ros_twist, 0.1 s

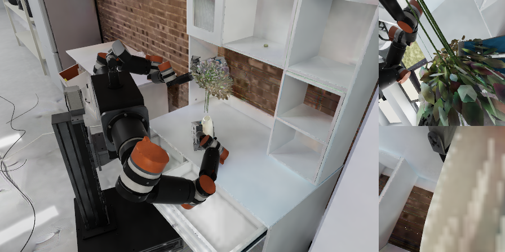R 500 -27 69, 98 -15 -13, -17 -97 -18, 3, tips -99 -75 129, -83 -87 117, -57 -100 110, -30 -111 100. L 430 -28 474, -49 -87 -6, 87 -49 -4, 46, tips -100 61 138, -125 157 144, -67 122 128, -39 133 121. Camera -115 -1162 1019, 31 77 -56, 93 -37 0

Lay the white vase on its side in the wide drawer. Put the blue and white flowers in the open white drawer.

right_twist: {linear: {x: 0.000, y: 0.000, z: 0.000}, angular: {x: 0.00, y: 0.00, z: 0.00}}
right_gripper: {position: 0.000}
right_thumb: {thumb_x: 0.000, thumb_y: 0.000, thumb_z: 0.000}
right_index: {index_x: 0.000, index_y: 0.000, index_z: 0.000}
right_middle: {middle_x: 0.000, middle_y: 0.000, middle_z: 0.000}
right_ring: {ring_x: 0.000, ring_y: 0.000, ring_z: 0.000}
left_twist: {linear: {x: 0.008, y: 0.071, z: -0.017}, angular: {x: 0.01, y: -0.64, z: 0.54}}
left_gripper: {position: 0.043}
left_thumb: {thumb_x: 0.000, thumb_y: 0.000, thumb_z: 0.000}
left_index: {index_x: 0.000, index_y: 0.000, index_z: 0.000}
left_middle: {middle_x: 0.000, middle_y: 0.000, middle_z: 0.000}
left_ring: {ring_x: 0.000, ring_y: 0.000, ring_z: 0.000}
